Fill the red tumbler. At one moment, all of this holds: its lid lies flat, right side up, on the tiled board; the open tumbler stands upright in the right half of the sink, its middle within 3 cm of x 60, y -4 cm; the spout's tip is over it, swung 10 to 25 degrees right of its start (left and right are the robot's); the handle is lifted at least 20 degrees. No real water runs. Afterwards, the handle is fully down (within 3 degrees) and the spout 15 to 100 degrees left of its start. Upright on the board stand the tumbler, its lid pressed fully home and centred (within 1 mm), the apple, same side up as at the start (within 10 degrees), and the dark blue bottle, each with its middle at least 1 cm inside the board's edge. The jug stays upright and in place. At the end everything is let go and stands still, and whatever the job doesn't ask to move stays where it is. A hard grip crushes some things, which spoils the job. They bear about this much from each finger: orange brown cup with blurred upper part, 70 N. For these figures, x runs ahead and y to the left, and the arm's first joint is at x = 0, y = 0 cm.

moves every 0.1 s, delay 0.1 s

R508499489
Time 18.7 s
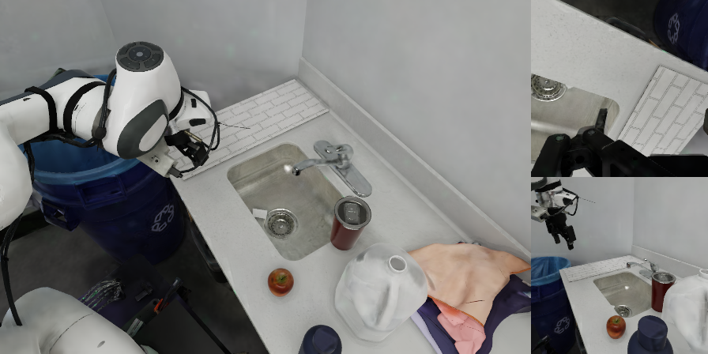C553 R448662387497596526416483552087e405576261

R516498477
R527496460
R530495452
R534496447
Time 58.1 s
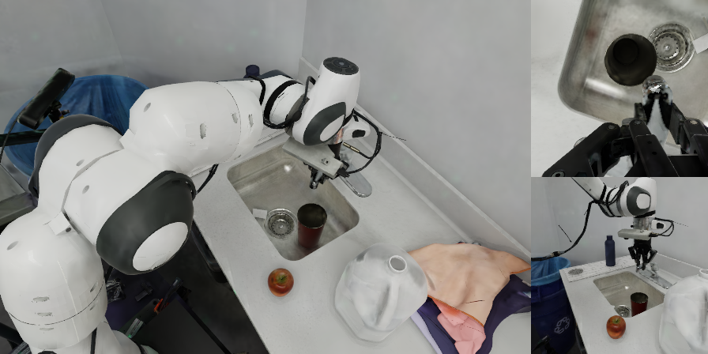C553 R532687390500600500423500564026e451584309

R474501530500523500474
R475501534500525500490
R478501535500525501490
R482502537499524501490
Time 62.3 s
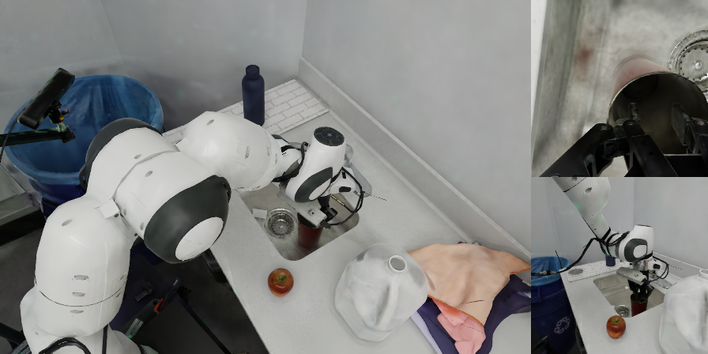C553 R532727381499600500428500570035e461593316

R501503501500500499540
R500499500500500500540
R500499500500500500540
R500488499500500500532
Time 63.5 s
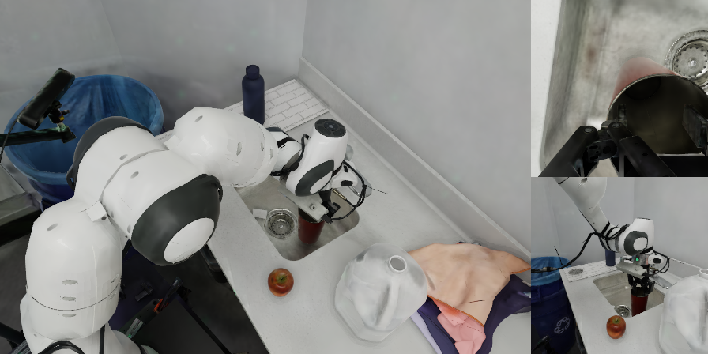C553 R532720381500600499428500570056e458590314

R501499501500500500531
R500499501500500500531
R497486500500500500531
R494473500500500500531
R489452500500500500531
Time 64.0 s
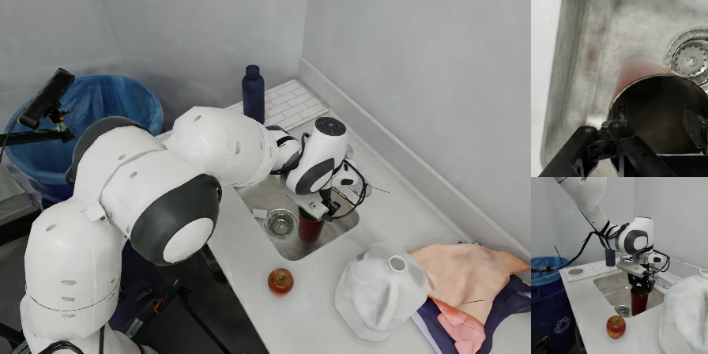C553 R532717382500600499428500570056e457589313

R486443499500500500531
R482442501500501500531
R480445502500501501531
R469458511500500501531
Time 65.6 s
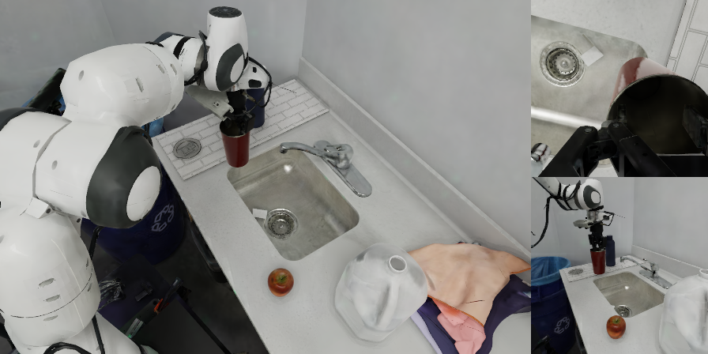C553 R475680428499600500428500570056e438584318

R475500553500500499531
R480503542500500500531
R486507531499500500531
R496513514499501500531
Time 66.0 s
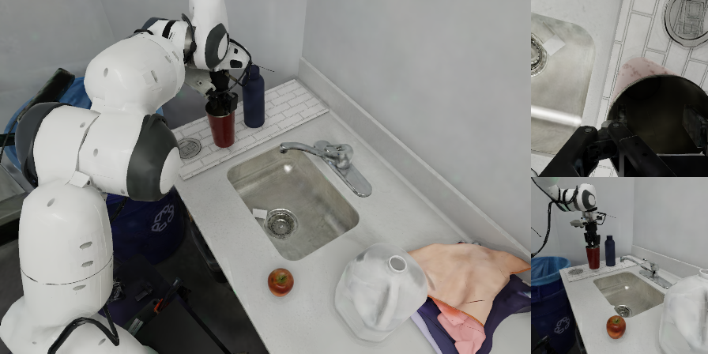C553 R464682447499600500428500570056e440593331

R499516506500501500531
R501515500500500500531
R501512500501500499531
R500505500500500499483
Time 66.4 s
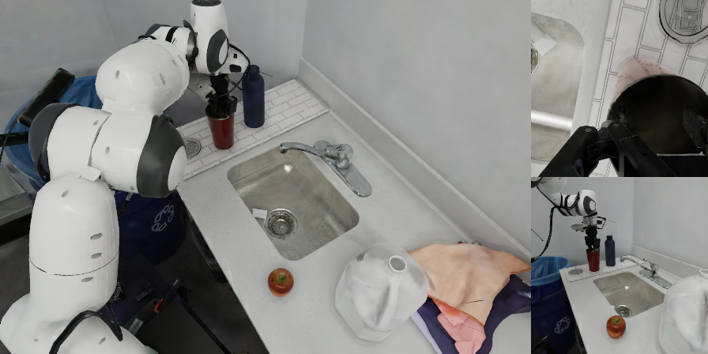C553 R463688449499600499429500570056e440597335

R500502501501500500483
R501499500500500500483
hold
hold
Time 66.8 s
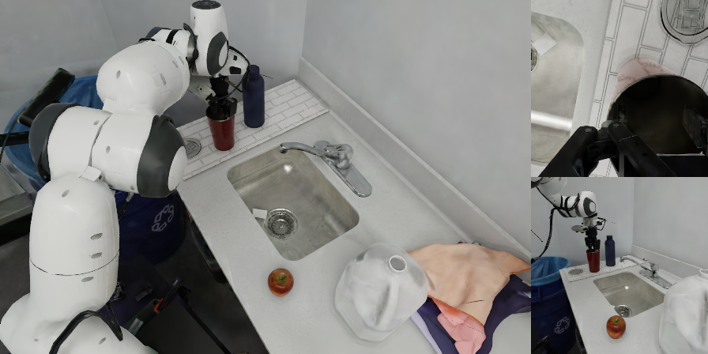C553 R464689449500600499429500570056e440597335

hold
R499501499500500500493
hold
R500500500
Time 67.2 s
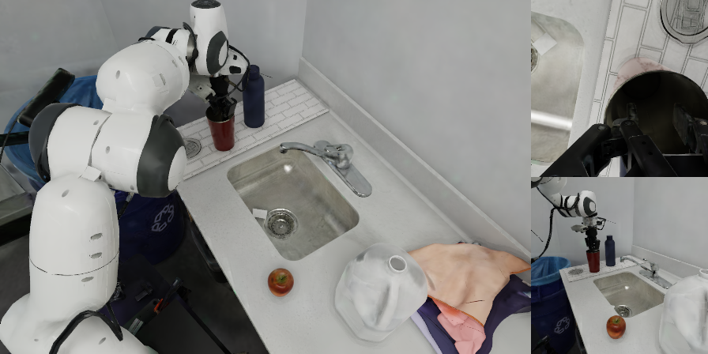C553 R463688450500600499429500570039e440597335

R500500500
hold
hold
hold
R500490500
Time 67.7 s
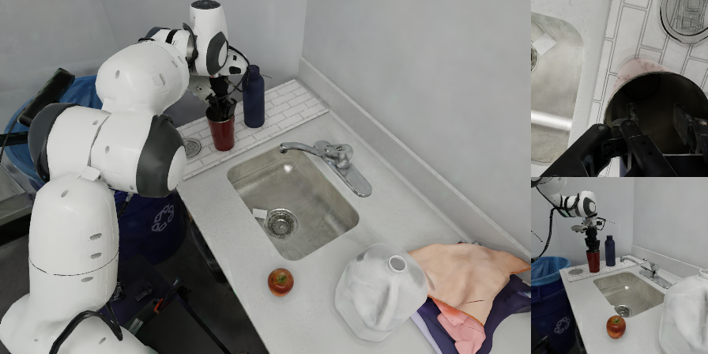C553 R463688450500600500429500570039e440596334

R500480500
R500469499
R499467499
R500476500
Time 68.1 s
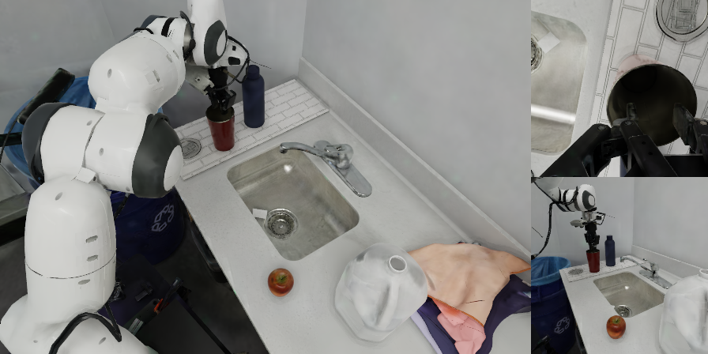C553 R463679449500600500429500570039e440595333

R500485500
R500495500
hold
hold
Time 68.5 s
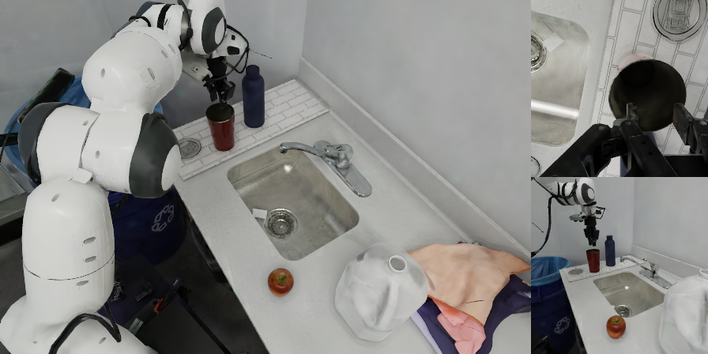C553 R463674449500600500429500570039e439594333

hold
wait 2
R488501501
R476502502
R458503502
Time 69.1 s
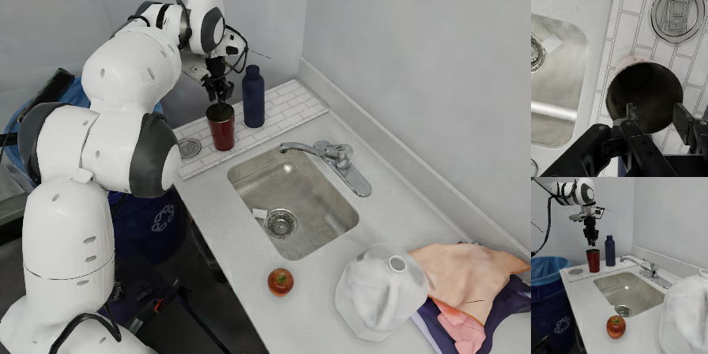C553 R459674450499600499429500570039e437594333

R451503501
R446506500
R447508501
R458519501
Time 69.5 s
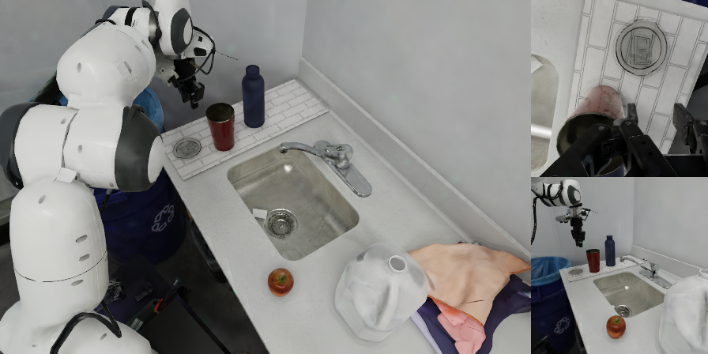C553 R436676450499600499429500570039e432592332

R468527501
R483543501500500499491
R491552502500500499491
R498551501501500499488
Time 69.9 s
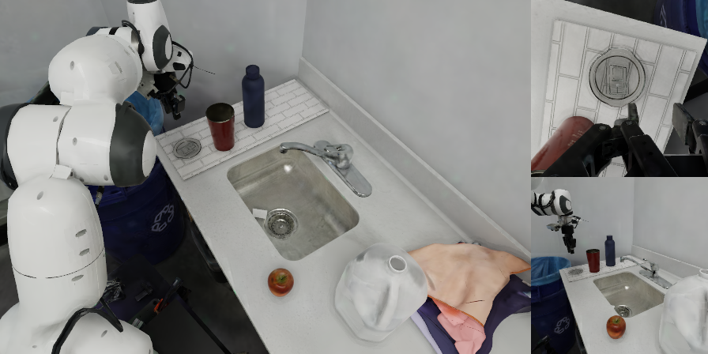C553 R427689450499600498428501570034e430593334

R502545501501500500495
R501528500501500500494
R501519501
R501508500
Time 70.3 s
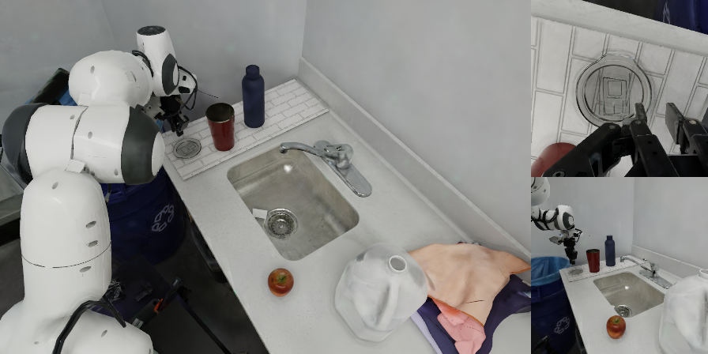C553 R427706450499600499428500570024e431597338

R501502499
hold
hold
R500510500
R500521500
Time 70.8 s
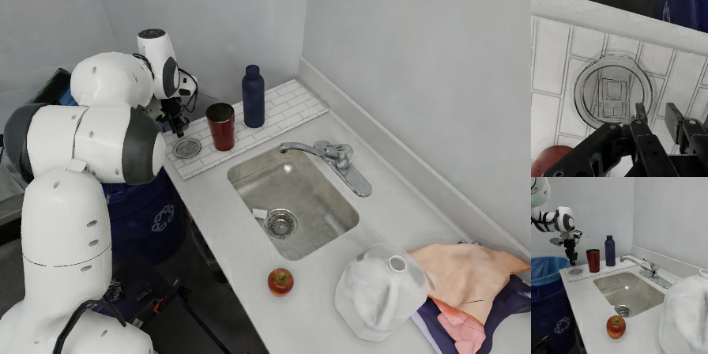C553 R427707450499600499428500570024e431598339

R499526501
R500522502
R500512501
R500509500
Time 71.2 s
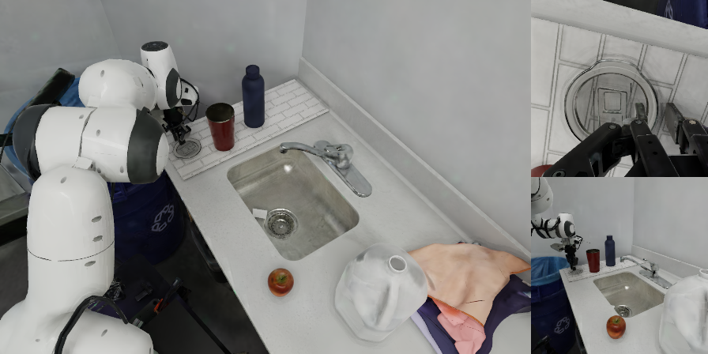C553 R426716450499600499428500570024e431601341

R501505500500500499475
R501503500500500499475
R500503500500501500478
R499503500500501500487
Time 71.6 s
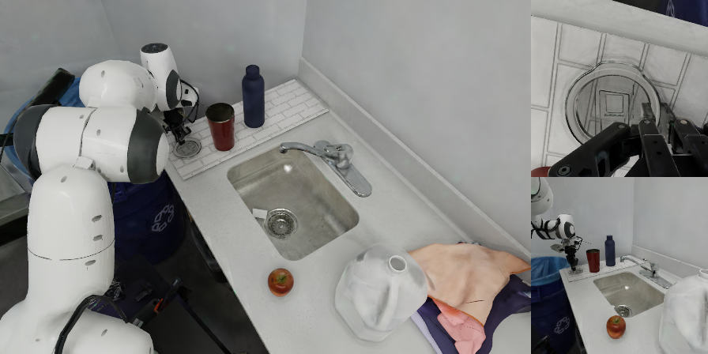C553 R427717450500600499428500570011e431601342

R499497500500500500490
R500492500500500500490
R500483500500500500490
R500475499
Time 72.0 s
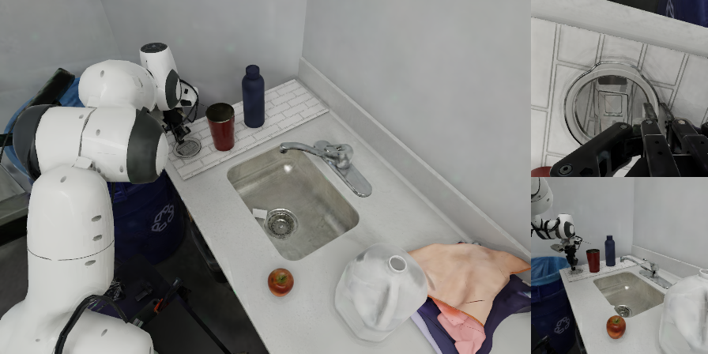C553 R427715450500600500429500570009e431600341

R499477498
R499483499
R500492500
R500495500
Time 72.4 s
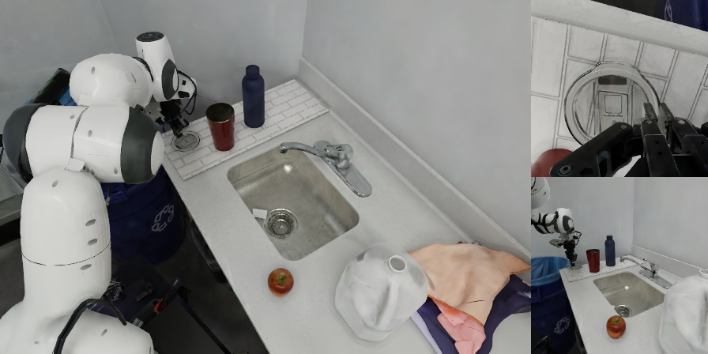C553 R427708450500600500429501570009e430598339

R500497499
R499498499
R500498499
hold
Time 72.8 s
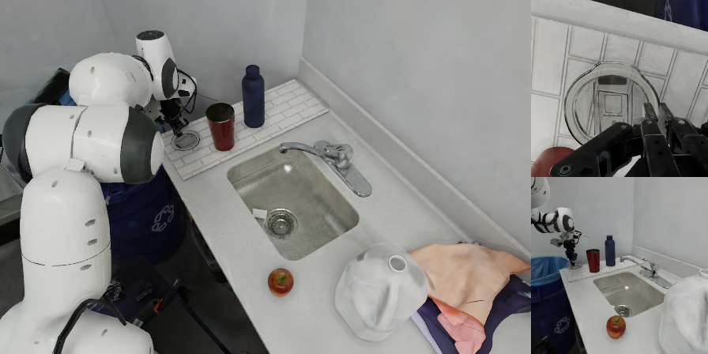C553 R427708450500600499429501570009e430598339

hold
hold
R499486500
R500473500
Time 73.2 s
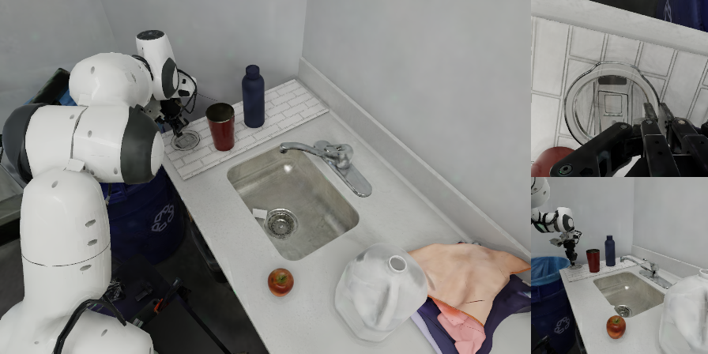C553 R427707450500600499429500570009e430597338

R500452500
R500444499
R501445500
R502450500
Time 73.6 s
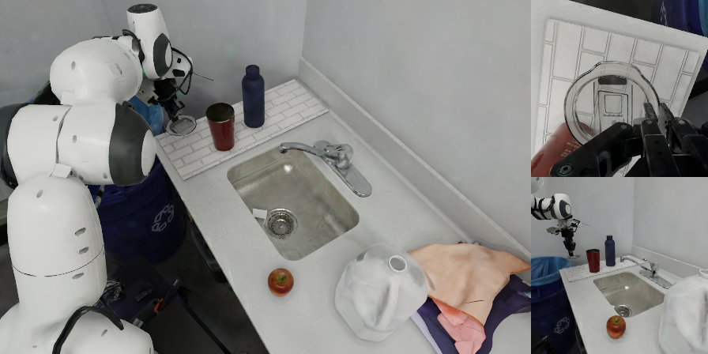C553 R427688450500600500429500570009e429593334

R513467503
R523478505
R542493508
R552500511
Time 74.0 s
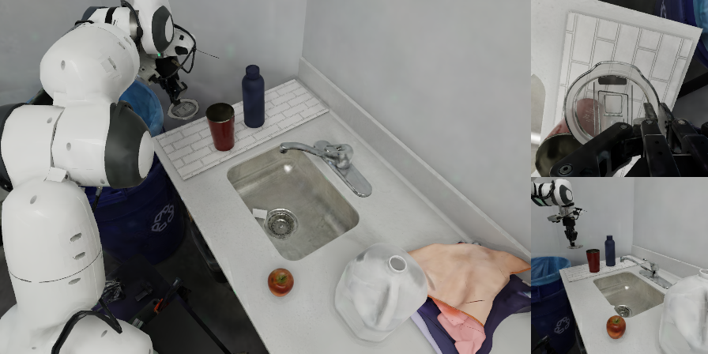C553 R434674451500600500429500570009e430592332

R553503512
R547502511
R529506508
R518512505
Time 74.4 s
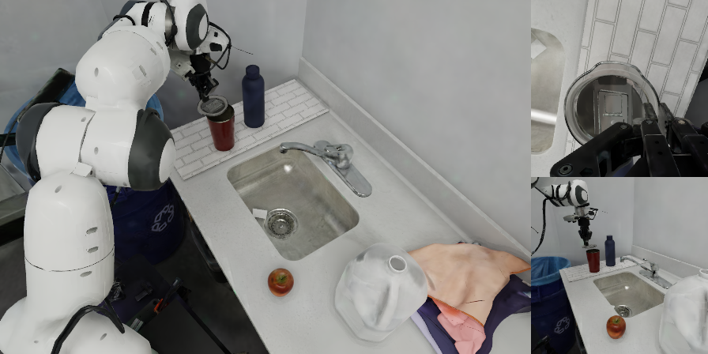C553 R454675455500600500429500570009e436597337

R505516503
R502513503
R501510501
R501508501
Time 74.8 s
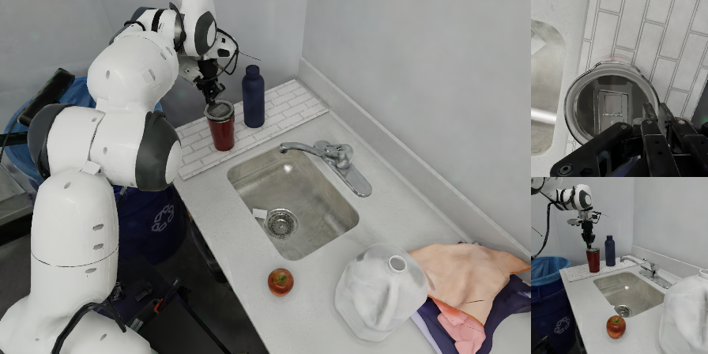C553 R456680456499600499429500570009e437599339

R502509501
R501509501
R501507501
R501504501
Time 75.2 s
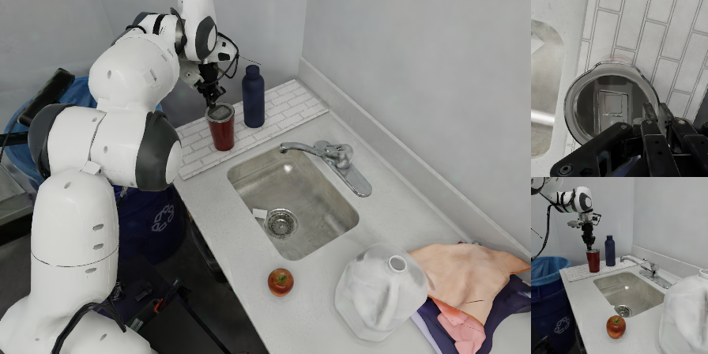C553 R456683456500600499429500570009e437599339

R501504501
R501504501
R501504501
R501504501
R501504501
R501504501
R501503501
R501503501
R501504501
R501504501
R501503501
R501501501
R501499501
R501499501500500500514
R501499501500500500511
R501486501500500500511
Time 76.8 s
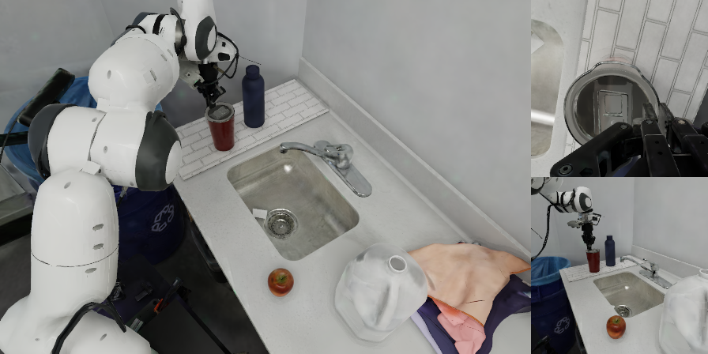C553 R456683456500600500429500570016e437599338

R501473500
R500468500
R499473499
R499489500
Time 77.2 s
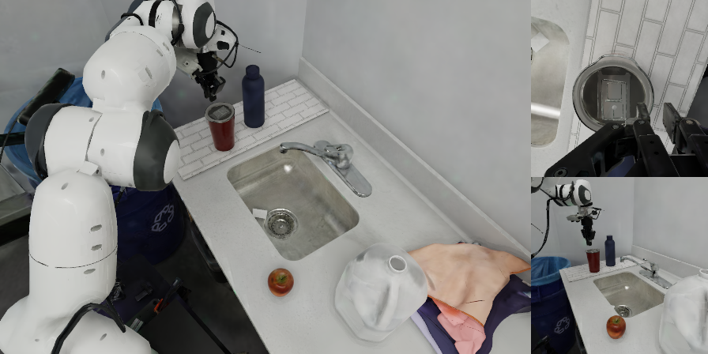C553 R456673456500600500429500570020e437599338

R500497500
hold
hold
R500497501
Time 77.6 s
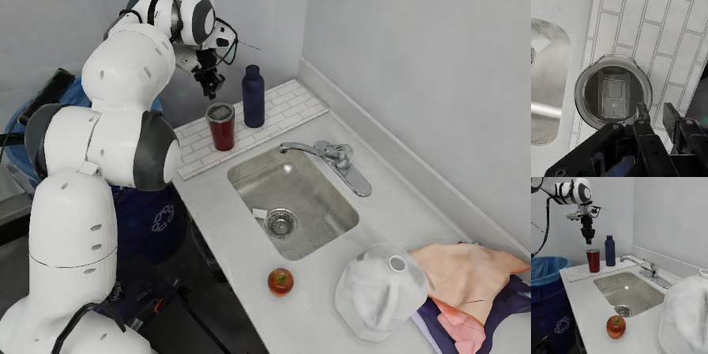C553 R456673456500600499429500570020e437599338

R500497501
R500498500
hold
hold
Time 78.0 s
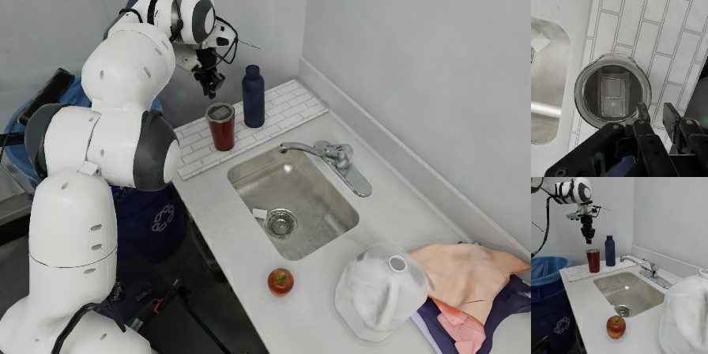C553 R456672456500600500429500570020e437598337

hold
R505499487
R510499473
R517499453
R520501444
R521503439
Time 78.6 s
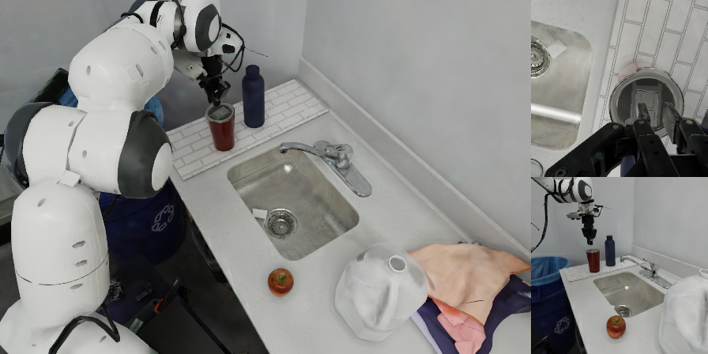C553 R462671443500600499429501570020e436590328

R521503439
R521504439
R521505439
R521508439
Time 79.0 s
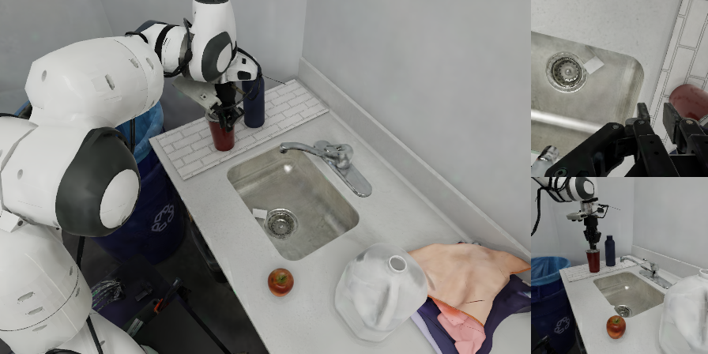C553 R473672415500600499429500570020e432578307

R521509439
R521511440
R521513441
R521516441
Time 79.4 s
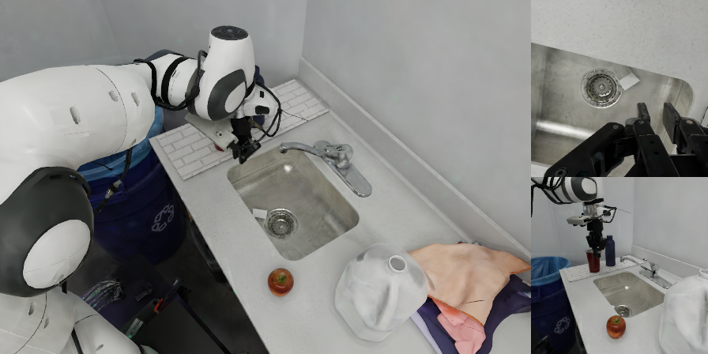C553 R482675393499600499429500570020e427574294

R521516441
R521516441
R521516441
R522516441
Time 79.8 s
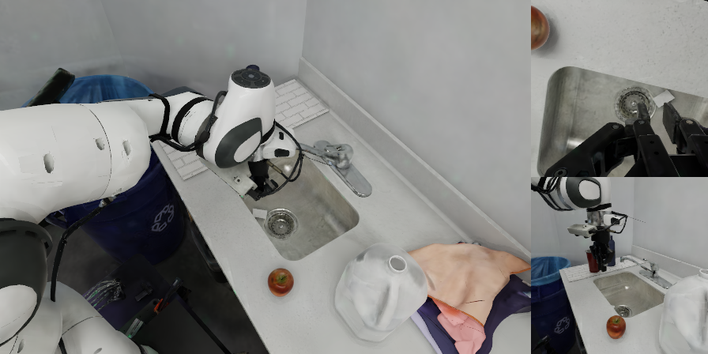C553 R492682369499600499429500570020e422573283

R522516441
R522516441500499499514
R522518441500499499514
R520519448500500499540
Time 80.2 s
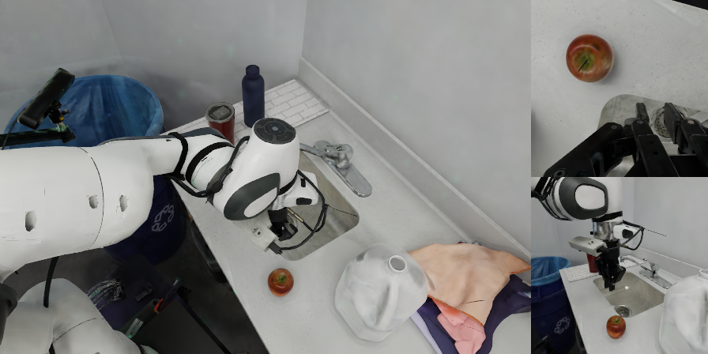C553 R501688344499600500429499570027e419573275

R518519453500500499537
R512515468500499499540
R509511478500499499540
R504505492499499499537
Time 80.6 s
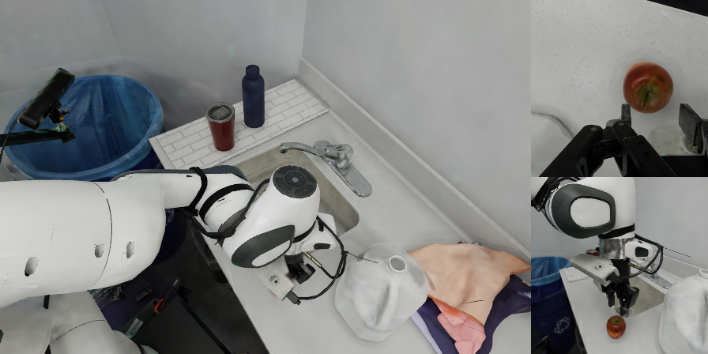C553 R508695327499600500429499570058e418573273

R502502498499500499529
R501500500499500499520
R501500500500500500511
hold
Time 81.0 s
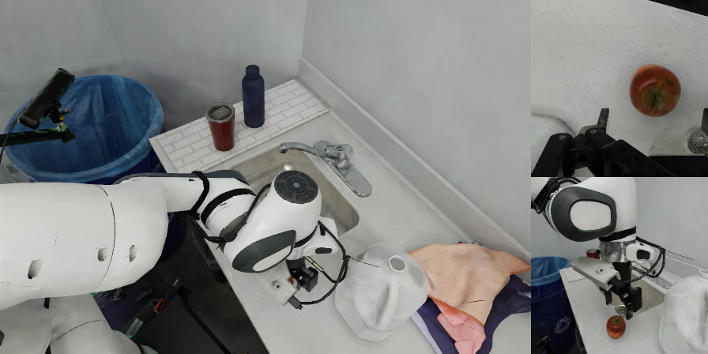C553 R509696326500600500429500570086e419573273

hold
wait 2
R496513503
R493526505
R494538505
